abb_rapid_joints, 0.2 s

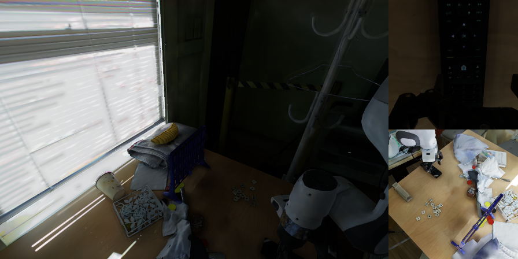R joints 0 14 22 -161 -32 174 41, 296 189 31, -2 4 -100, -21 98 5, 86. Camera 302 610 697, 58 -61 -53, -71 -70 4
MoveAbsJ [-0.2,14.2,22.3,-161.4,-31.8,174.2,41.4], vmax, fine, tool0;
g_MoveTo 86.2;

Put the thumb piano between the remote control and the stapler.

MoveAbsJ [-10.3,2.4,38.1,-162.3,-8.1,164.4,19.7], vmax, fine, tool0;
g_MoveTo 86.4;
